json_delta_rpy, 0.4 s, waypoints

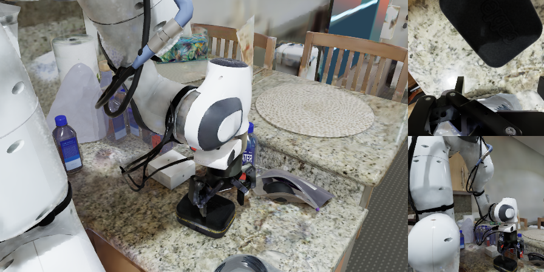R 409 43 102, -1 1 -100, 86 -51 -1, 88. Camera -96 -276 659, 69 50 -52, 59 -81 0

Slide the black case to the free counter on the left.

{"arm": {"position": {"x": 4.9, "y": 0.7, "z": -18.0}, "rotation": {"roll": -0.6, "pitch": -0.7, "yaw": -2.0}}}
